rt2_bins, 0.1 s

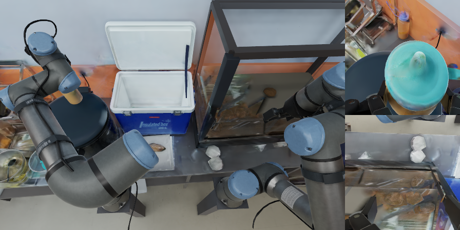R 189 -400 628, 18 1 -98, -10 100 0, 87. L 465 535 607, 39 39 -84, 73 -69 2, 65. Camera -164 24 1234, 54 -3 -84, -3 -100 2

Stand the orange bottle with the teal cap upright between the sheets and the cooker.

0 128 128 128 128 128 128 1 122 95 128 128 128 124 184
